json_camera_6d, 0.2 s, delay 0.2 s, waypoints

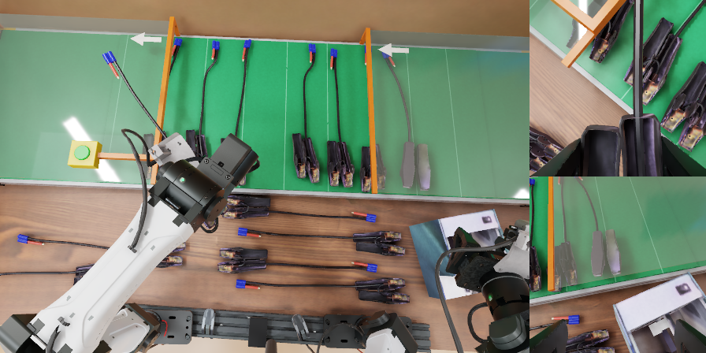R 364 107 575, 17 -56 81, 97 23 -4, 67. L -146 8 669, -33 -13 93, 78 -59 20, 46. Camera 858, 2 -25 -97
{"right": {"position": [0.364, 0.107, 0.575], "rotation": [0.163, -0.794, -0.586, 0.972, 0.232, -0.045], "gripper": 0.067}, "left": {"position": [-0.146, 0.008, 0.669], "rotation": [-0.523, -0.798, -0.300, 0.784, -0.588, 0.197], "gripper": 0.046}}

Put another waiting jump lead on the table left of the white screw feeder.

{"right": {"position": [0.365, 0.107, 0.575], "rotation": [0.162, -0.792, -0.588, 0.971, 0.235, -0.049], "gripper": 0.066}, "left": {"position": [-0.190, 0.020, 0.648], "rotation": [-0.638, -0.675, -0.370, 0.661, -0.727, 0.186], "gripper": 0.030}}
